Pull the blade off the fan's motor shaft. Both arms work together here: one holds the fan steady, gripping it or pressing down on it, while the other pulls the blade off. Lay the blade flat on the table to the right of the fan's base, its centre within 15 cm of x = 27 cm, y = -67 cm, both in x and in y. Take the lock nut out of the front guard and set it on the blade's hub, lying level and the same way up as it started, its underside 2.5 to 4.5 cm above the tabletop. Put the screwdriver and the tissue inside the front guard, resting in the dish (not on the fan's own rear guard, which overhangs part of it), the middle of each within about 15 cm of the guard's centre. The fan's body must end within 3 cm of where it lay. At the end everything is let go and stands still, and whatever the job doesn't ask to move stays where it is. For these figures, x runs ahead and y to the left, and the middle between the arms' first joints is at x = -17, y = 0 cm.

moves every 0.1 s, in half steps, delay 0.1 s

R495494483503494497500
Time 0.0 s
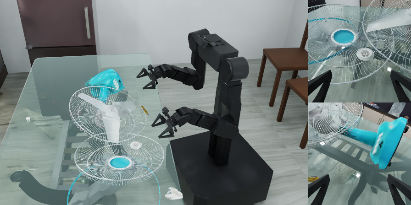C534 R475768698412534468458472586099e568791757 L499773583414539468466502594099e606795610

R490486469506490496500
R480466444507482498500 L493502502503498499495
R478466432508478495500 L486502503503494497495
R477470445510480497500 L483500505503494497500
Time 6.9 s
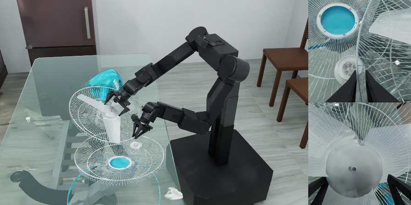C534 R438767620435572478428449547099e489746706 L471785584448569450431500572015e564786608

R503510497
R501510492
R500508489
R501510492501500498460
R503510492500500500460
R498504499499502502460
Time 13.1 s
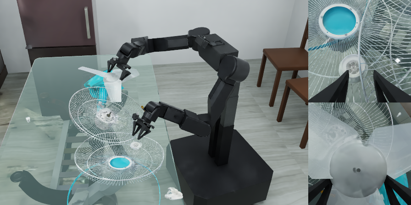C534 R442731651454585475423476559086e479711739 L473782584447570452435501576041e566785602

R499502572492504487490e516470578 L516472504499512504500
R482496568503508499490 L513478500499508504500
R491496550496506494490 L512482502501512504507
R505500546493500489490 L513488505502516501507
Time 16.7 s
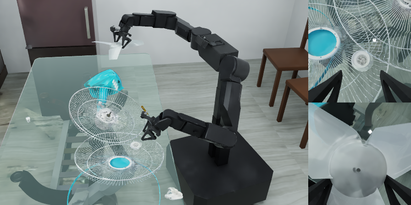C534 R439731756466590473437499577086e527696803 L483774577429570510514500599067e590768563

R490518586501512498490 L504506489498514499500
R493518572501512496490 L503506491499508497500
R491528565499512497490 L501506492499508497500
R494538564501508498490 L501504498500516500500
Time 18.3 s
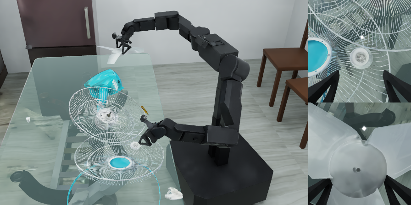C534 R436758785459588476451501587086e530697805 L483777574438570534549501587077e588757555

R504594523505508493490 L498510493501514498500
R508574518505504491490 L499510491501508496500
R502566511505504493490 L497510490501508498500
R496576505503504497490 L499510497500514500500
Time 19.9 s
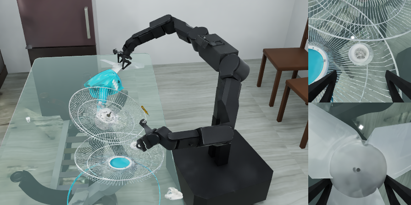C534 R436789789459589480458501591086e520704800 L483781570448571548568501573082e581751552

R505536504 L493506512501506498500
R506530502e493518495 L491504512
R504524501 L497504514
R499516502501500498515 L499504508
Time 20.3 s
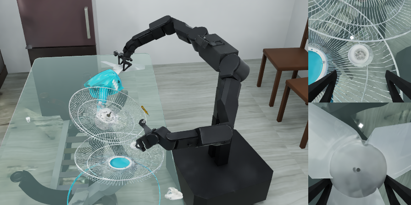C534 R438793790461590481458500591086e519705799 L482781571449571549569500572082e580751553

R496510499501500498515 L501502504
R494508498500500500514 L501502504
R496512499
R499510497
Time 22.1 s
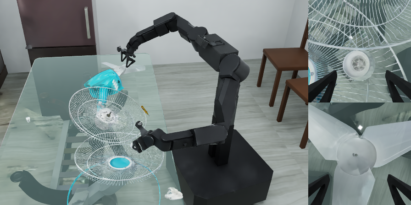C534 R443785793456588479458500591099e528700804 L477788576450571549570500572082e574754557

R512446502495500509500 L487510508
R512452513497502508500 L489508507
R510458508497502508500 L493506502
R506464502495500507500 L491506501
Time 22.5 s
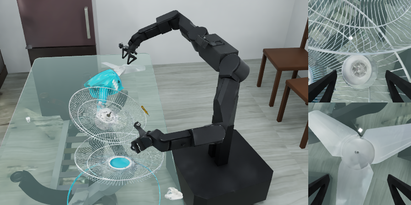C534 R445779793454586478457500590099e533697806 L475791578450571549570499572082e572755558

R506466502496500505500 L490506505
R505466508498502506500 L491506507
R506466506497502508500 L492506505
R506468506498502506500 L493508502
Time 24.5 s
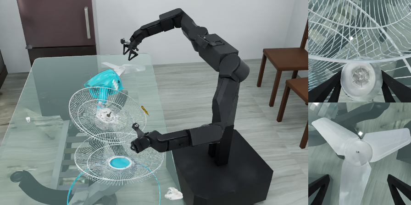C534 R447772794450584477457500590099e538694808 L473793580450570550570499572062e571755559

L530454475
L536442471
L539422491
L547412513
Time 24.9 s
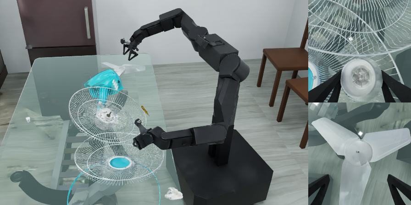C534 R447772794450584477457500590099e538694808 L478781577449570550569498572062e576753555

L547418547495504502490
L544426571494504504490
L533458586496508505490
L525480584499510504490
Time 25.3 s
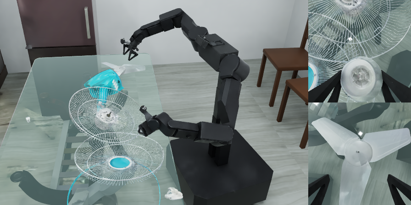C534 R447772794450584477457500590099e538694808 L485768590449571549569500572062e582753554

L517494576
L511498559501506503490
L512500566499508502490
L512504568e491508507
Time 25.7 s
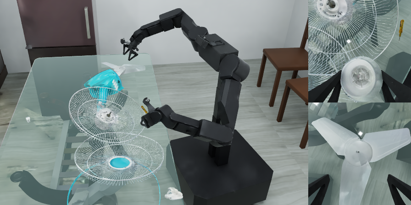C534 R447772794450584477457500590099e538694808 L486767599449571549569501572062e581756556

L513502592502508501490e487510512
L514502567500510500490
L512498562499508502490
L512502568
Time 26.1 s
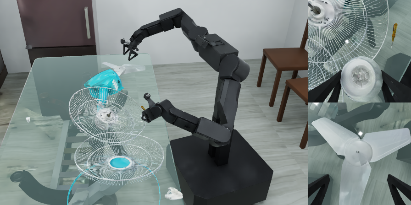C534 R447772794450584477457500590099e538694808 L487767609449571549570501571062e579758558

L517502593502508501490
L517502570504510501490e486506510
L514500560502508501490e485500505
L513504558
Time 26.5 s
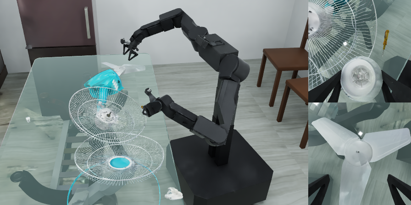C534 R447772794450584477457500590099e538694808 L489769624451571551572500570062e575762562

L513496575497506501490
L514492567504510501490
L514496562502508501490
L511500564e473502516
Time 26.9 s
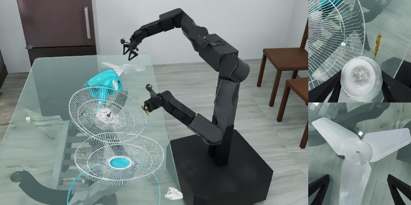C534 R447772794450584477457500590099e538694808 L489768633451571551573500569062e571764566

L516496591502508501490e461504524
L515494563499510504490
L507492556501506504490
L507500562
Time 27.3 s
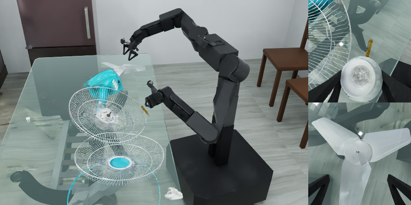C534 R447772794450584477457500590099e538694808 L490769646452571551573501568062e565766571

L514502590504508501490e459510538
L513498564504508501490e470496517
L509508550498508499490
L500506559
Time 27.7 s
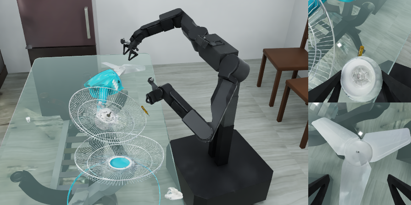C534 R447772794450584477457500590099e538694808 L491771658453571553575501566062e560768577

L505514585500506500490
L509512558
L505522546
L496534552e478506530
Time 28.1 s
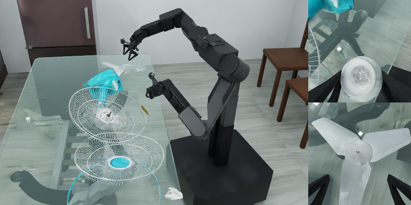C534 R447772794450584477457500590099e538694808 L491771668452570553576504565062e555769584

L501544575502502494490e475512546
L503532550
L496534539
L494546547
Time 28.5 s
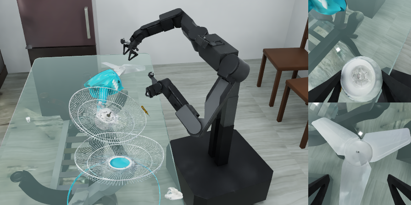C534 R447772794450584477457500590099e538694808 L490776680452569554576503564062e551771592

L497558567498500493490
L503542546500502494490
L500542536500500494490
L495546532
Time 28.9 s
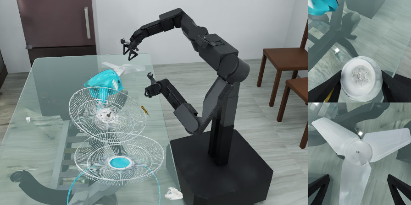C534 R447772794450584477457500590099e538694808 L489782688452569554577502564062e550773598

L501550543498502495490
L502542537
L498534523
L501534515
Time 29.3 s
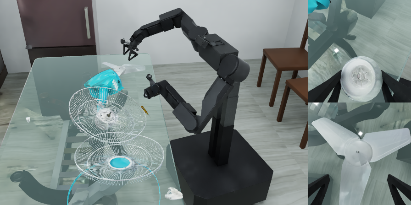C534 R447772794450584477457500590099e538694808 L488788694453570554577502564062e549775602

L505534510
L506532506
L504528506
L504526506
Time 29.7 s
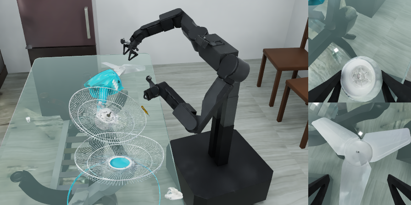C534 R447772794450584477457500590099e538694808 L488791695453570554577502564062e549776603

L504526506
L505528508
L506522506
L507516505499500496524
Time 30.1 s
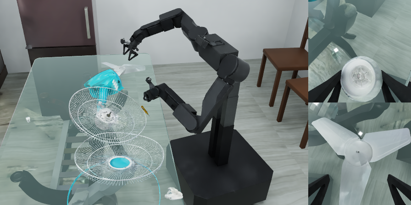C534 R447772794450584477457500590099e538694808 L487794696453570554577502564063e550776604

L505510504501500496524
L507510505499500497520
L505510504
L506510506
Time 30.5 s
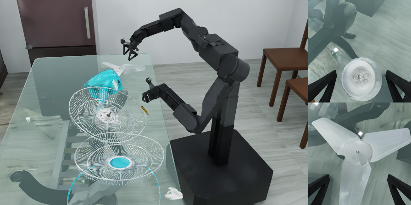C534 R447772794450584477457500590099e538694808 L488795696453570554577502564083e550776604

L505508504
L502506501
hold
hold
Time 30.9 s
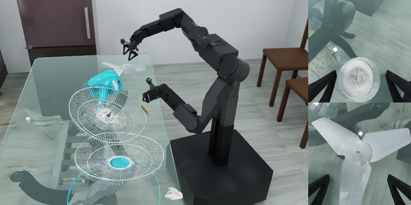C534 R447772794450584477457500590099e538694808 L488795696454570554577501564083e550776604

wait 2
L501480498
L503460497
L499436480500500506500
L500420466498502512500
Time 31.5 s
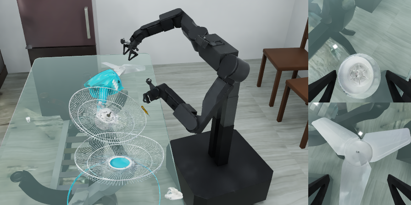C534 R447772794450584477457500590099e538694808 L490792695456573552577502563083e550775602

L487434436491500518489
L483466411487500519489
L489492407486498516494
L489492417488498517488
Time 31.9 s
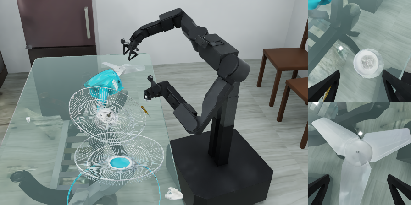C534 R447772794450584477457500590099e538694808 L489788682449573546577514562069e550772594

L493488436489500513488
L491486442489500513495
L494486451491500512500
L497490456494498511500
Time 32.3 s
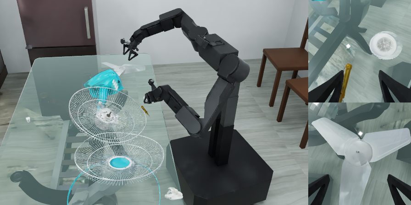C534 R447772794450584477457500590099e538694808 L488788674446573542576522561059e552770588

L496490464495500509486
L498492470495500507486
L496490471495500507493
L498492471494500506500
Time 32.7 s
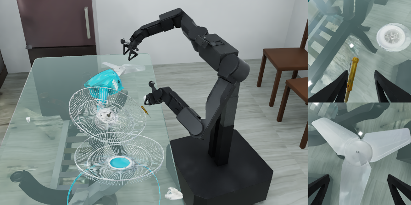C534 R447772794450584477457500590099e538694808 L487789670443572540575526561045e554769584

L498492471493500508500
L499492472495500509500
L502492477496500505500e512498483
L502490484
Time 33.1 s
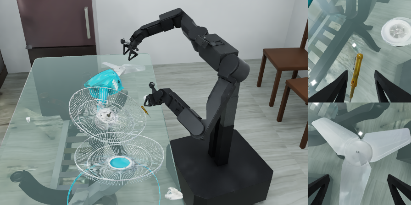C534 R447772794450584477457500590099e538694808 L487789668441572538575530559045e555768583

L500488489
L496484488
L498484489
L498484489
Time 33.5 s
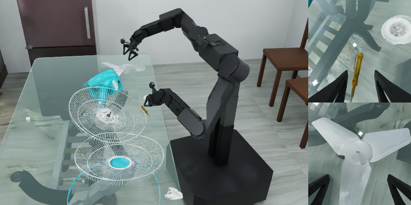C534 R447772794450584477457500590099e538694808 L487789668441571538575530559045e555768582

L498492489
L499498491
L499498496
hold
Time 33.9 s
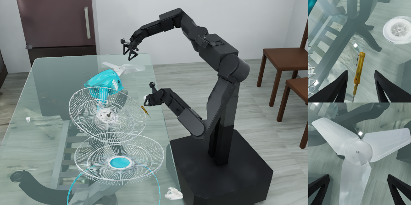C534 R447772794450584477457500590099e538694808 L487788667440571538574531559045e555768582

hold
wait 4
L487514506500502500492
L476526513500502500492
L480528510499500497495
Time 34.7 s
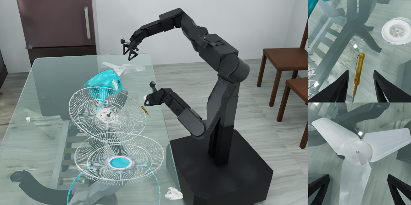C534 R447772794450584477457500590099e538694808 L486789667440570539574532559037e555768582

L480528514
L482522525
L482524525
L486522522
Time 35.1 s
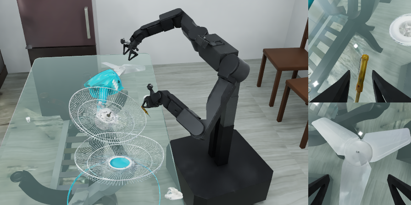C534 R447772794450584477457500590099e538694808 L482793668440570538574531559037e554769584

L487520519
L489518519
L488518521
L491514520
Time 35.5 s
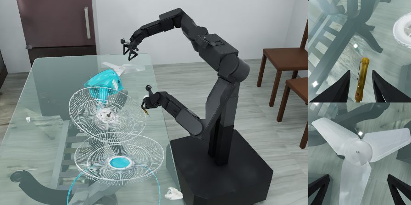C534 R447772794450584477457500590099e538694808 L481795669440571538574531560037e553769585

L494514517500502500464
L495512515500502500464
L500514513499502497480
L500514513499502497489
